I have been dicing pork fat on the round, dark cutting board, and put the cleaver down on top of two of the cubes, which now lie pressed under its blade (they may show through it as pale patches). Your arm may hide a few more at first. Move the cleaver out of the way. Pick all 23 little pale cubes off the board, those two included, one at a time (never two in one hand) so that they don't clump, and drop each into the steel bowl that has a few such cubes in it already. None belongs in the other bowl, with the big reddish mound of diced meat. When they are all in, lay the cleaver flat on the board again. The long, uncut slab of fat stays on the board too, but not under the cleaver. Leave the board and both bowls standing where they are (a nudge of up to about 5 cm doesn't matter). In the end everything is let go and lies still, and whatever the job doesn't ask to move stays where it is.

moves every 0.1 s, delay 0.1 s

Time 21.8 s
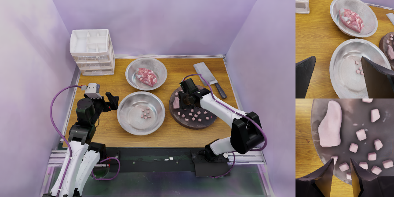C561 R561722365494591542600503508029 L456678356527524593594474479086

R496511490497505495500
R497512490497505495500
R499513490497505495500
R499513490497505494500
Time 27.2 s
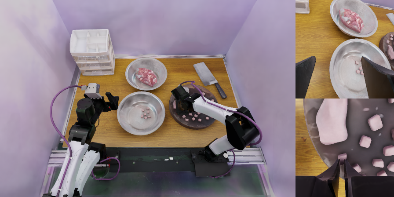C561 R557730359503592538600497500006 L456678356527524593594474479086

R473454495502488501495
R471457490501488501495
R468466487500488500495
R468472486500490500495
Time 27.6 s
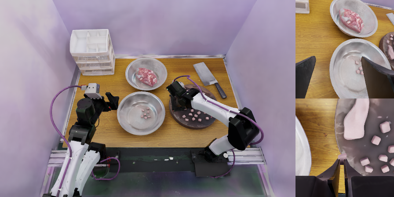C561 R548718360497591541599499511006 L456678356527524593594474479086

R465481487499491499495
R464488487499492499495
R463494489500492499495
R462497490501493500495
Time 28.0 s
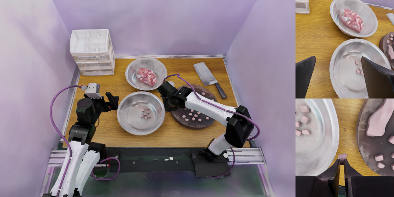C561 R535713356492591540597499523006 L456678356527524593594474479086

R462501492501493500495
R461503493502493501495
R461508495502493502495
R461511496503493503495
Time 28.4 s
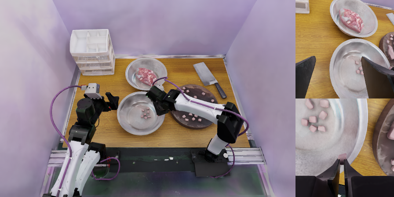C561 R524716352491592538595496532006 L456678356527524593594474479086

R463513499504493504495
R466513502504494505495
R471510503504495505495
R479503505504497505495
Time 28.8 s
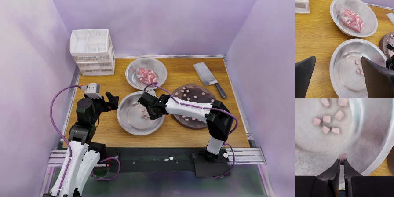C561 R515724350489592537592496539006 L456678356527524593594474479086

R483503504504497505495
R486502504503496504495
R488505503503496503495
R491509501502496501495
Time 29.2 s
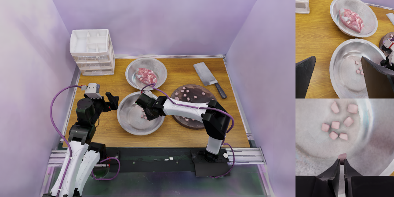C561 R510726351485591539592498540006 L456678356527524593594474479086

R493509499502495501495
R494509499502495501495
R495509498501495500495
R496509499501496500495
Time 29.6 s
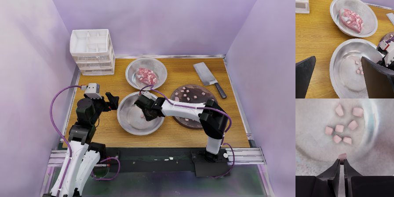C561 R508728351483590539591499542006 L456678356527524593594474479086

R497508498501496500495
R498504498501497500495
R499502498501497500495
R500502498501497500495
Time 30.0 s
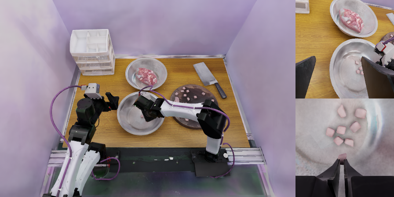C561 R507730351483590539590498543006 L456678356527524593594474479086

hold
R500502499
hold
hold
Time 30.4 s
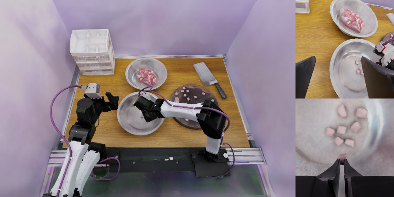C561 R507730351483590539590498544006 L456678356527524593594474479086

hold
hold
hold
R500498500
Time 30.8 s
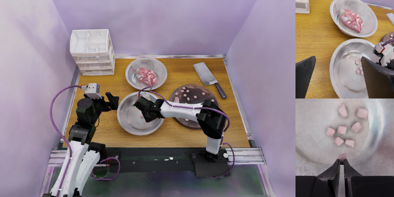C561 R507731351482590540589498545006 L456678356527524593594474479086

R500498500
R500498500500500501527
R500498500500500501527
R500498500500500501524
R500497500
R499497500
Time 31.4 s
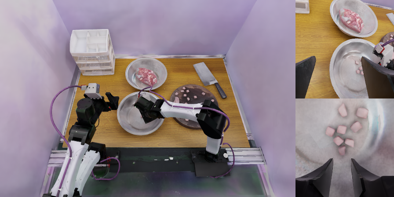C561 R507731351483590539589497545033 L456678356527524593594474479086

R499497500
R499497500
R504486501499505501500
R509475503499509500500
R518465506499513500500
R524457509499516500500
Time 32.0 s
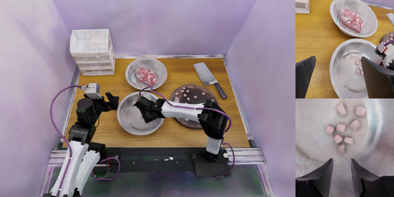C561 R509728350483590539590498544033 L456678356527524593594474479086

R531458514499518500500
R538463517499520499500
R543473517499520498500
R544480516498520497500
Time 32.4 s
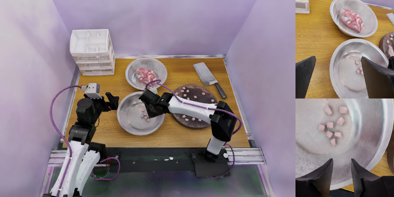C561 R516717353486590541595500532033 L456678356527524593594474479086

R545485515498519497500
R547490515498519497500
R548496514498519497500
R550501512497519496500
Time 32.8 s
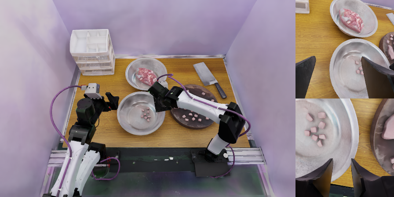C561 R528711357492590542599502516033 L456678356527524593594474479086

R551507511497518496500
R550510511497518496500
R549512511497518496500
R546512512497518497500
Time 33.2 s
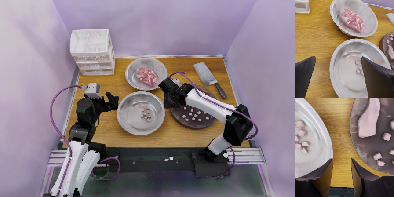C561 R542712361499591541600501500033 L456678356527524593594474479086

R544514513498518498500
R544517513498518498500
R541519513499517499500
R537519514499517499500
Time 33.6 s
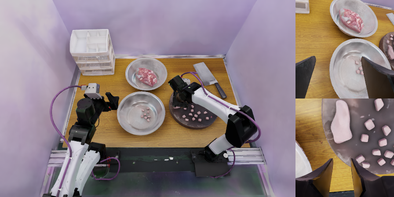C561 R556716364508592538599498484033 L456678356527524593594474479086

R525514511500513500500
R519515510500509500500
R516517508500505500500
R517520507500504500500
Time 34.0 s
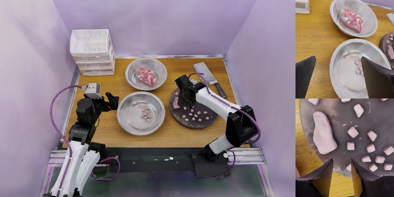C561 R563720366512592537597498474033 L456678356527524593594474479086

R515518507500503500500
R508515506
R503513505
R501513504
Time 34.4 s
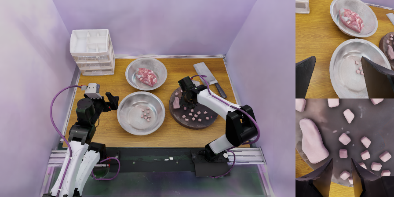C561 R567725367513592538596498471033 L456678356527524593594474479086

R501515502
R502515501
R502517501497501499500
R502516500497501499500
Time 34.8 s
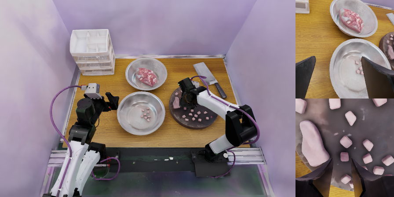C561 R567727368512591539596499472033 L456678356527524593594474479086

R502514500497501499500
R503512499496501499500
R503511499496501499500
R503510499496501499500
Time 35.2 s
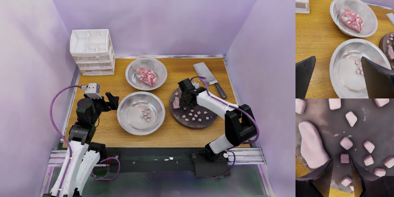C561 R567728368512591540596500472033 L456678356527524593594474479086

R503510499496501499500
R503509499497501499500
R502505500
hold
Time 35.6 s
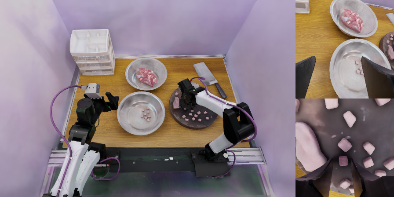C561 R568730367513592537596498471033 L456678356527524593594474479086

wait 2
R500501500
R500502501
R500503501
R500504501
R501504500
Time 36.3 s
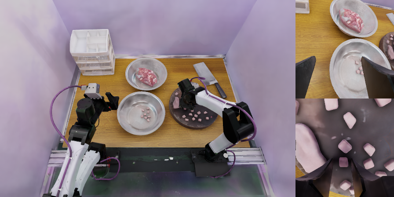C561 R568731368513592537596498471033 L456678356527524593594474479086

R501505500
R501504499
R500500500
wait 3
R500500500500500500468
R500500500500500500467
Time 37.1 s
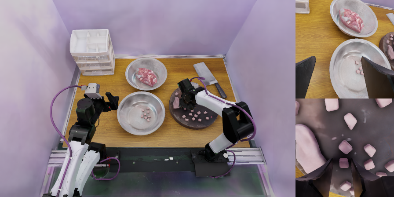C561 R568731368513592537596498471027 L456678356527524593594474479086

R500500500500500500479
R500500500500500500493
R500500500500500500493
R499500500500500500493
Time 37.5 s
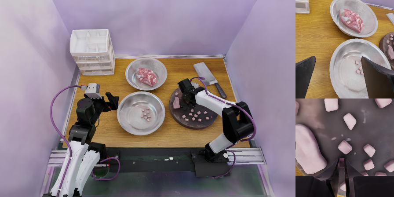C561 R568731368513592537596498471008 L456678356527524593594474479086

R499491500500497500493
R498483499500493500493
R492467498501490500493
R487452496501488501493
R480442496503487501493
R475441493503486501493
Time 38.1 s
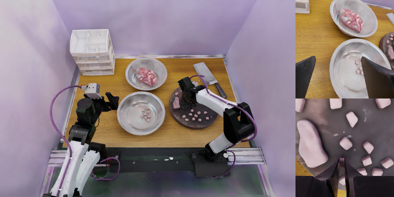C561 R567726368511592537597498477008 L456678356527524593594474479086

R470450485501486500493
R470458481499486499493
R468464479499487499493
R466467479500488499493
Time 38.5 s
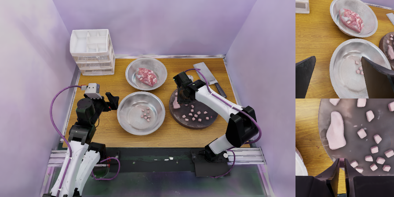C561 R557712367505591540600499490008 L456678356527524593594474479086

R463472479500488499493
R462477480500489499493
R462483482500490499493
R462486483501491499493
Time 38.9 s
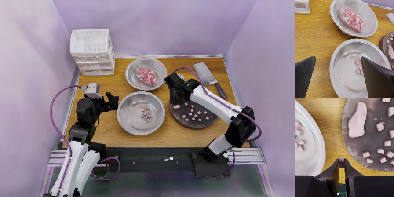C561 R544706362498591541600500506008 L456678356527524593594474479086

R461489483502492499493
R460491484502492499493
R460495485503492499493
R461498487503492500493
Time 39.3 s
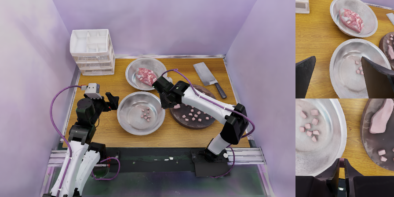C561 R530705357494592539598499518008 L456678356527524593594474479086

R462502487504492500493
R460503489504492501493
R458506492505492502493
R457509494506492504493
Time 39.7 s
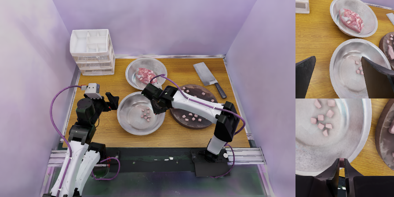C561 R520710351492593536596497529008 L456678356527524593594474479086

R460514495506492504493
R461517495506491504493
R467522497506491504493
R475524497505491502493
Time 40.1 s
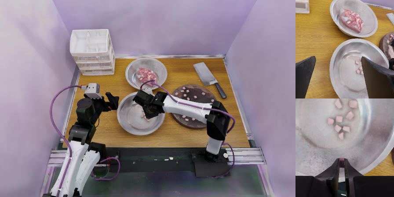C561 R509716348487592537593498537008 L456678356527524593594474479086

R482523498504492502493
R487513499504494501493
R488510499504494502493
R490509498503494502493
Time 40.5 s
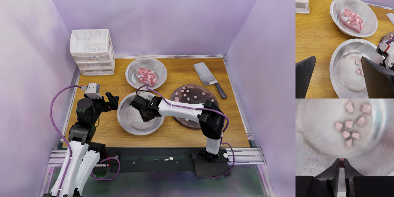C561 R504724348484591537590498543008 L456678356527524593594474479086

R492511497503494501493
R493511496502494500493
R493510496502495500493
R493509495501495501493
